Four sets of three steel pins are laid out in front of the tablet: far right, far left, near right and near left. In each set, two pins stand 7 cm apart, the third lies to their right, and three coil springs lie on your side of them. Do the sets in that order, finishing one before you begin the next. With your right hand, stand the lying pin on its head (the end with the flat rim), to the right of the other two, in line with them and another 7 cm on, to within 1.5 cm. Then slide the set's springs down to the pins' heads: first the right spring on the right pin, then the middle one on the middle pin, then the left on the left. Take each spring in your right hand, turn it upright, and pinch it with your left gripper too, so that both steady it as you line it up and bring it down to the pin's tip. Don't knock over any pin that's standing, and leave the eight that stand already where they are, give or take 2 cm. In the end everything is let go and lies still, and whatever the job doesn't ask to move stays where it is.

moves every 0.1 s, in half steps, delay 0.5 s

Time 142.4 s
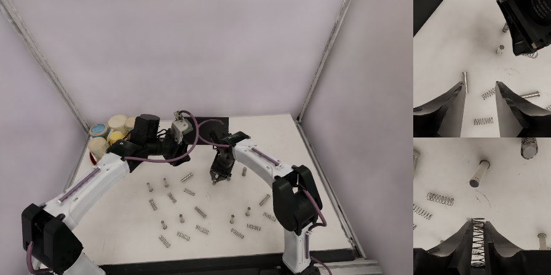C548 R501692367482596520590524463014 L475658374570556545555499416036

R501486512454538514490 L520510501
R499486511453538516490 L538522500
R499490511454536514490 L562538503
R500492509456536515490 L578552507
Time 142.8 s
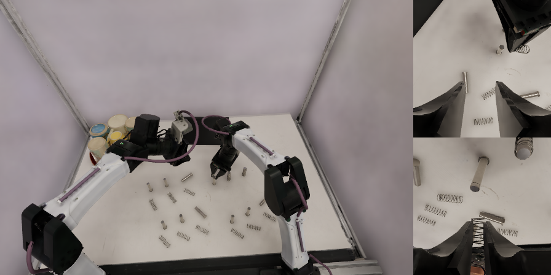C548 R501692370478598502581520444014 L475658374570556545555499416036

R500488504468528510490 L562550512
R499490502473524509490 L557556516502492501500
R499492506478520507490 L551556520502490501500
R498492508483518507490 L545552517502490501500
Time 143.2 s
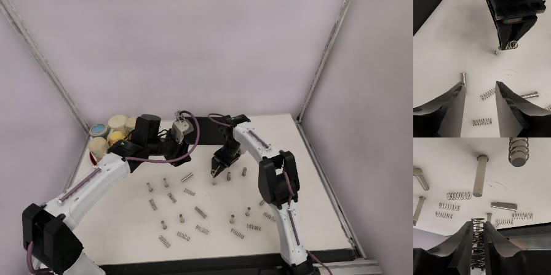C548 R501693372472595487571512430014 L476658373570556544554498416036

R500492509488514505490 L543560513501492503500
R503486506494512503490 L535558511501492503500
R503480508499508502490 L529552513502492501500
R503480508499508502490 L525552513501494503500
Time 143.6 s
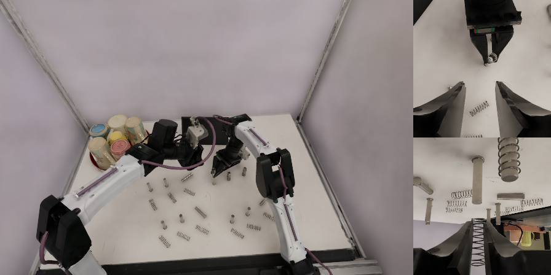C548 R500695373464589473560501420014 L488663373571556542552498415036

R503480506500506500490 L520546510499494502500
R503482506 L513544509499494502500
R504488505 L511540508499494502500
R501492503 L510538507501494503500
